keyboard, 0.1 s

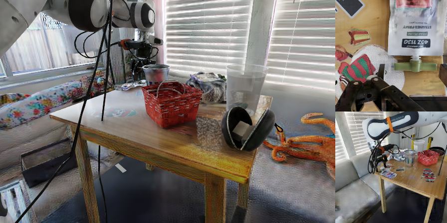R -129 233 920, -12 98 -16, -77 1 64, 79. Camera 248, -1 39 92, 100 2 0

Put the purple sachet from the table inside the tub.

> f3
